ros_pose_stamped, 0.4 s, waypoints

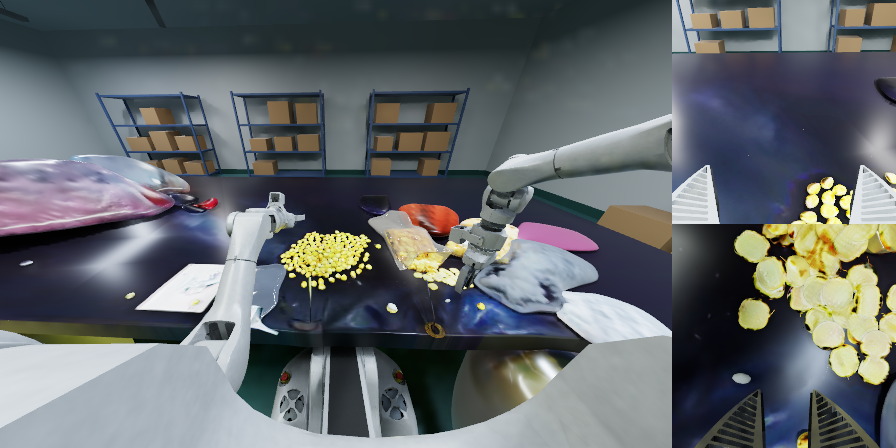R 226 -422 58, 1 1 -100, 47 -88 0, 39. L 521 230 189, 92 -1 -40, -1 -100 -1, 119. Base. Camera -244 24 566, 88 -1 -48, -1 -100 -1
right_pose: {position: {x: 0.2257, y: -0.4219, z: 0.0582}, orientation: {x: -0.970, y: -0.245, z: -0.004, w: 0.003}}
right_gripper: {position: 0.0394}
left_pose: {position: {x: 0.5209, y: 0.2300, z: 0.1886}, orientation: {x: -0.837, y: 0.009, z: -0.548, w: 0.001}}
left_gripper: {position: 0.1188}
base: {forward: 0.0000, left: 0.0000, turn_left: 0.000}

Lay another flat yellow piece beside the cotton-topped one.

right_pose: {position: {x: 0.2780, y: -0.3551, z: 0.0560}, orientation: {x: -0.969, y: -0.246, z: 0.000, w: -0.001}}
right_gripper: {position: 0.0388}
left_pose: {position: {x: 0.5210, y: 0.2300, z: 0.1884}, orientation: {x: -0.837, y: 0.009, z: -0.547, w: 0.001}}
base: {forward: -0.0001, left: -0.0002, turn_left: 0.000}
